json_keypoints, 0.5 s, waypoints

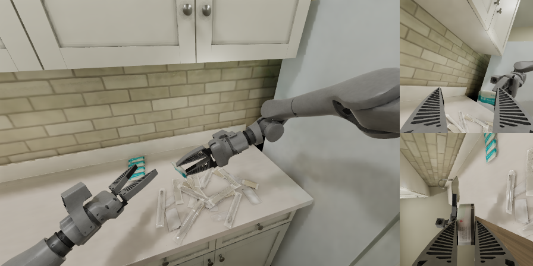R 479 86 259, -24 91 -34, 3 -35 -94, 38. L 462 219 265, 83 -55 13, -56 -76 33, 115. Base. Camera 52 22 651, 86 1 -50, 1 -100 -1
{"right": {"points": [508.5, -22.4, 300.2, 478.5, 96.6, 286.2, 480.0, 76.4, 231.8]}, "left": {"points": [362.2, 284.5, 249.4, 424.1, 167.5, 287.3, 499.0, 270.4, 242.7]}, "base": [0.0, 0.0, 0.000]}

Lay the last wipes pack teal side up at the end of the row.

{"right": {"points": [466.3, 15.8, 313.8, 440.3, 134.3, 333.1, 429.1, 128.4, 281.5]}, "left": {"points": [331.1, 255.5, 263.5, 359.3, 136.3, 326.8, 461.0, 219.3, 292.4]}}
